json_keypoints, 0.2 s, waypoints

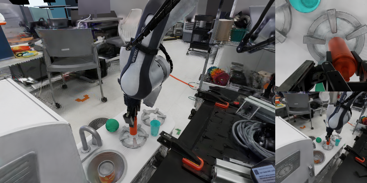R 580 -7 97, 0 0 -100, -36 93 0, 34. Camera 240 375 568, 54 -66 -52, -77 -63 0
{"arm": {"points": [580.4, -7.1, 217.2, 590.0, -32.5, 97.2, 570.8, 17.8, 97.1]}}

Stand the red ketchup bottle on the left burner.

{"arm": {"points": [579.0, -7.4, 198.8, 582.9, -17.2, 78.8, 575.6, 2.0, 78.8]}}
